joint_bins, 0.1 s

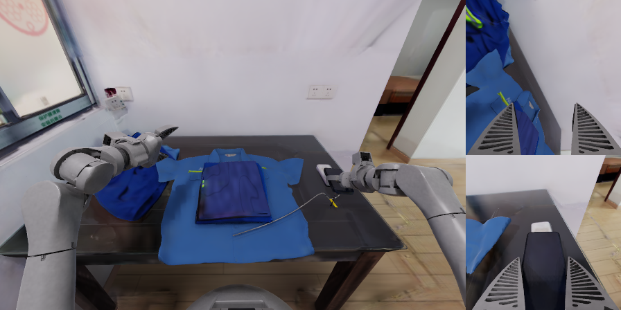R joints -62 -32 8 -100 44 -61 -15, 528 -440 77, 76 -11 -64, -16 -99 -2, 84. L joints 71 11 -19 -129 -107 34 56, 495 259 288, 93 -20 -32, 22 -40 89, 107. Base. Camera -113 26 617, 84 0 -54, 0 -100 0

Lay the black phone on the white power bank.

144 121 113 151 121 139 144 92 128 128 128 128 128 128 128 230 128 128 128
